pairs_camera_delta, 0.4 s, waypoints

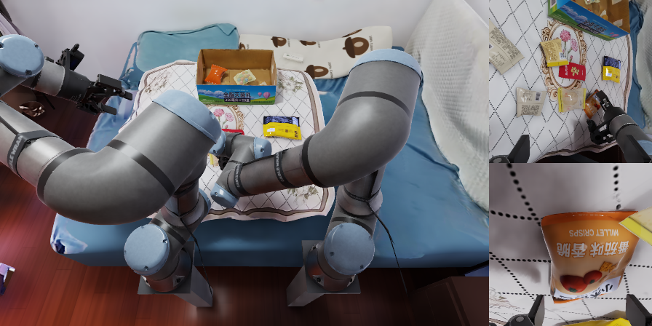R 57 -41 1083, 47 6 88, -65 -65 39, 77. L -354 -171 818, 64 19 75, 75 -36 -55, 87. Camera 931, -2 -53 -85

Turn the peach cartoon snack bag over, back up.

R: position x=-2 y=+15 z=+23 grip=-1 | L: position x=+0 y=+0 z=+0 grip=+1
